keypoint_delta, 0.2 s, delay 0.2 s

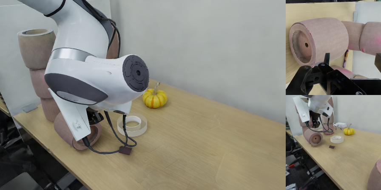R -210 345 494, -59 59 55, -44 -81 39, 77. Camera 556, 0 52 85, 100 0 0

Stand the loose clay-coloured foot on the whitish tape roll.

R504512509498494507506500505
